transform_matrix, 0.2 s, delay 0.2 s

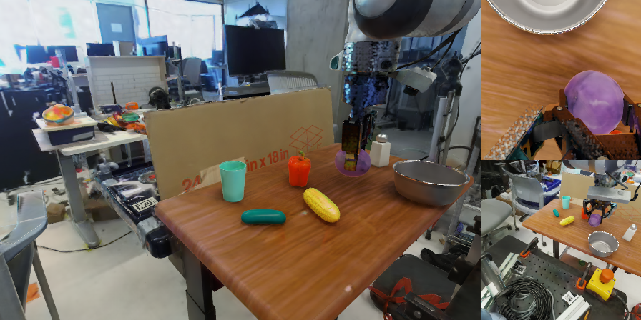R 559 -50 56, 1 0 -100, -33 94 0, 51. Camera 275 431 253, 76 -55 -35, -59 -81 -1
matrix: -0.945 -0.327 0.007 0.559 -0.327 0.945 -0.001 -0.050 -0.006 -0.003 -1.000 0.056; gripper: 0.051

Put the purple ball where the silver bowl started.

matrix: -0.945 -0.326 -0.002 0.549 -0.326 0.945 -0.006 -0.050 0.004 -0.005 -1.000 0.066; gripper: 0.011
